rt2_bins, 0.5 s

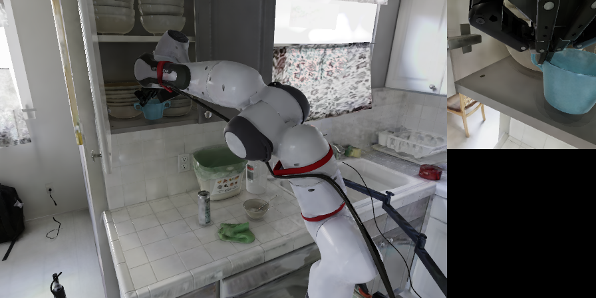R 762 241 776, 68 19 -71, 40 -90 15, 4. Camera -382 548 995, 81 -48 -34, -51 -86 0

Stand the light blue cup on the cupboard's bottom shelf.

0 129 128 127 128 128 128 255
